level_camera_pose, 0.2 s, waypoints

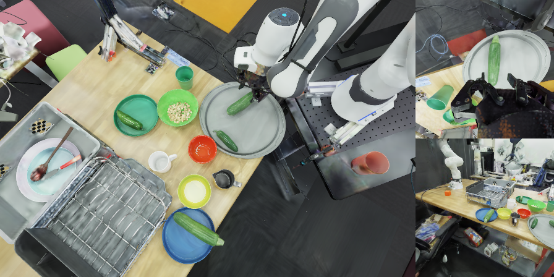R 149 762 401, -9 99 -6, 59 0 -81, 67. Camera 854, 0 96 28, 100 0 0
R537690350491599494559500419067

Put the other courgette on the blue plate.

R538691350492599494559500420066
